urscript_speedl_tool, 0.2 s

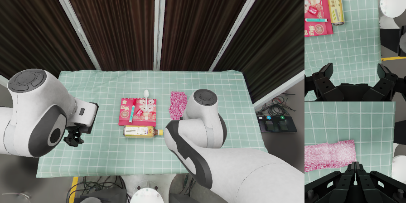R 156 758 185, 1 100 -9, -4 -9 -100, 1. L -257 602 164, -2 100 -4, -13 -4 -99, 85. Camera 898, 0 91 42, 100 1 0

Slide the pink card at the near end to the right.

speedl(in_tool([-0.021, -0.019, 0.072, -0.06, -0.01, -0.03]), a=5) # right
rq_move(255) # right
speedl(in_tool([0.000, 0.000, 0.000, 0.00, 0.00, 0.00]), a=5) # left
rq_move(0) # left
